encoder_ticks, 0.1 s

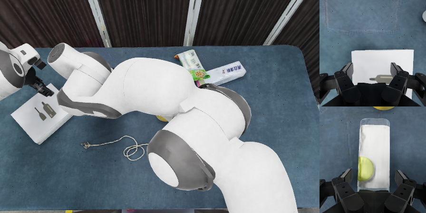R joints 29 49 21 -82 -30 110 109, 495 178 50, -3 -34 -94, -100 5 1, 78. L joints 27 15 -5 -129 -11 147 29, 519 443 110, 10 -10 -99, -68 -73 0, 70. Camera 134 -10 883, 37 1 -93, 1 -100 0
2379,2608,2285,1115,1703,3299,3284,78,2351,2223,1994,577,1925,3723,2381,70

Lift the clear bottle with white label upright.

2377,2619,2277,1099,1696,3330,3291,74,2351,2223,1994,577,1925,3723,2381,70
